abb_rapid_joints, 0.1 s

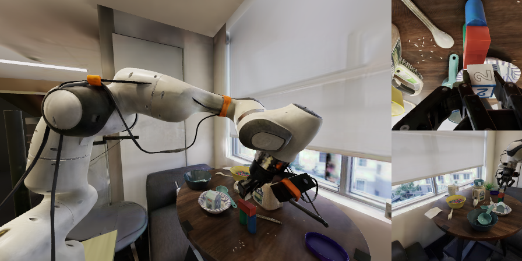R joints -21 15 -4 -94 28 95 -121, 579 -135 129, 2 51 -86, -100 -1 -3, 31. Camera 216 -457 403, 43 90 -7, 90 -44 -2
MoveAbsJ [-21.4,15.1,-3.8,-93.8,28.5,94.7,-121.3], vmax, fine, tool0;
g_MoveTo 30.9;

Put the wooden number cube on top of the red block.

MoveAbsJ [-21.4,16.7,-3.7,-91.7,27.5,93.2,-120.1], vmax, fine, tool0;
g_MoveTo 0.5;
